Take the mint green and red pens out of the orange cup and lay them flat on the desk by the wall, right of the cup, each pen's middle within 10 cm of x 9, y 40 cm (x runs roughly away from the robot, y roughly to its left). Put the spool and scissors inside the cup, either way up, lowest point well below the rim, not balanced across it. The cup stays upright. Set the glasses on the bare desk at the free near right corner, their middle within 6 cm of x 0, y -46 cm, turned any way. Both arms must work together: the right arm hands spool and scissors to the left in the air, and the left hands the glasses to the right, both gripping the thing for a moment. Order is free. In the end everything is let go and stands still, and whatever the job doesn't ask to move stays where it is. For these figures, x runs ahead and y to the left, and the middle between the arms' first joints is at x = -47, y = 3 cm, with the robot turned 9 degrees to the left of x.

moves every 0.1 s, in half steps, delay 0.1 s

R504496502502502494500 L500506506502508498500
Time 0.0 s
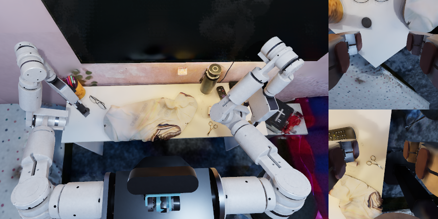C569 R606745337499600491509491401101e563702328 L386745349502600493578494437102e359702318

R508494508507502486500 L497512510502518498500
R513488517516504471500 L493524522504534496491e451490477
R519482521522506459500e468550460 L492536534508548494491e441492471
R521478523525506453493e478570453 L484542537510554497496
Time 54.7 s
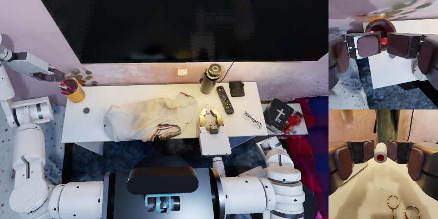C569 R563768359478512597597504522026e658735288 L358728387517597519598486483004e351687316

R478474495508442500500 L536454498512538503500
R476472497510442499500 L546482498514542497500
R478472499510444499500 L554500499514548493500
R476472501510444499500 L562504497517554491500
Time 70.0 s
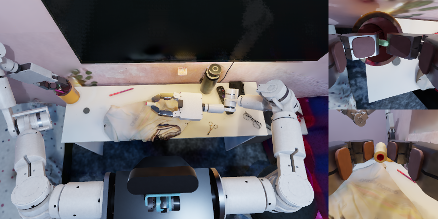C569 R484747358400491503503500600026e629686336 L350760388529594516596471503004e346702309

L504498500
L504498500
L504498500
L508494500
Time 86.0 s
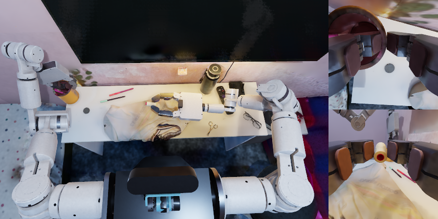C569 R484747358400491503503500600026e629686336 L360765390508599515597489521017e360711314

L511500489502528504500
L517500485504542506500
L515500481504546506500
L515502481504548506500
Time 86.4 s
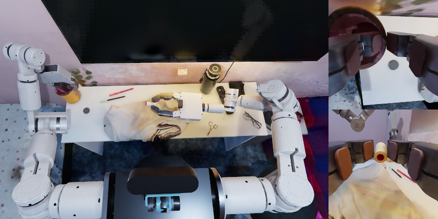C569 R484747358400491503503500600026e629686336 L364764387509598515599493489017e358712313

L513502481502550506500
L511500481502548506500
L509500484502548506500
L507500484502548506500
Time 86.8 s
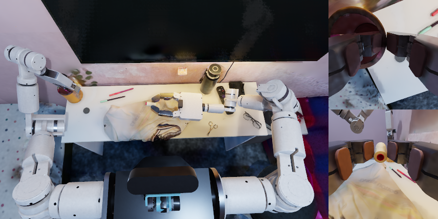C569 R484747358400491503503500600026e629686336 L367764383509599513589498454017e354712311

L503500486502548504500
L499500488502548504500
L493500488502548504500
L489500489500548504500
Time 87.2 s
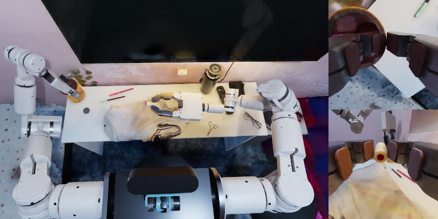C569 R484747358400491503503500600026e629686336 L367765380510599511569501428017e350710309

L484500491500548502500
L482500493502548502500
L478500497502548502500
L478500499500548500500
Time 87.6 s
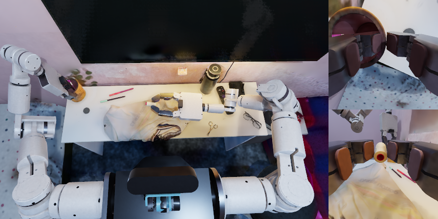C569 R484747358400491503503500600026e629686336 L363765379512599507533503406017e345705307

L478500501500546500500
L478498501502544500500
L484498501500532500500
L490500501500520500500
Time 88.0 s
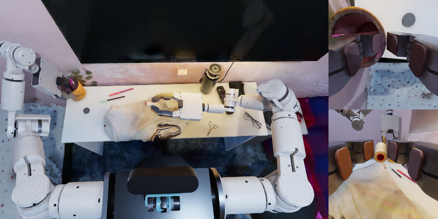C569 R484747358400491503503500600026e629686336 L360765379514599504507503400017e343701307

L496500502500508500517
L498500500500502500517
L500500500500500500506
hold
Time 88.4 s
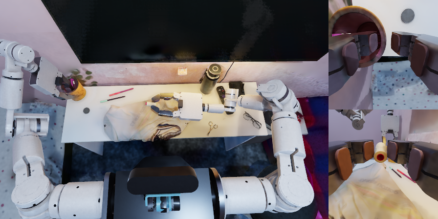C569 R484747358400491503503500600026e629686336 L359765379514599504503503400034e342700307

hold
hold
hold
hold
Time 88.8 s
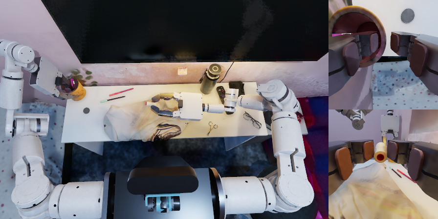C569 R484747358400491503503500600026e629686336 L359765379514599504503503400034e342700307

hold
hold
hold
hold
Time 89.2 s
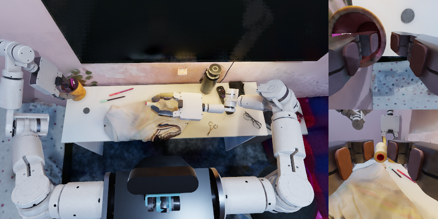C569 R484747358400491503503500600026e629686336 L359765379514599504503503400033e342700307

hold
hold
hold
hold
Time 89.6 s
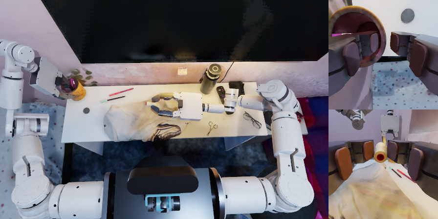C569 R484747358400491503503500600026e629686336 L359765379514599504503503400034e342700307

hold
hold
hold
hold
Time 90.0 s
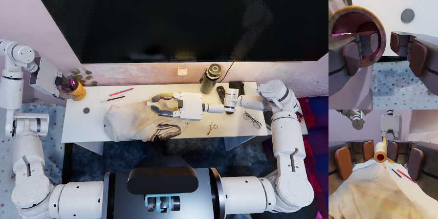C569 R484747358400491503503500600026e629686336 L359765379514599504503503400033e342700307

hold
hold
hold
hold
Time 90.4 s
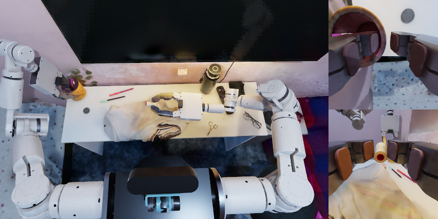C569 R484747358400491503503500600026e629686336 L359765379514599504503503400034e342700307

hold
hold
hold
hold
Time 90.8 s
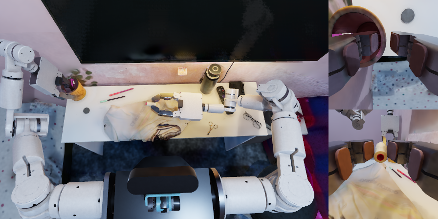C569 R484747358400491503503500600026e629686336 L359765379514599504503503400034e342699308

L500482500
L500466500
L506444500500498498506
L512428499498496494506
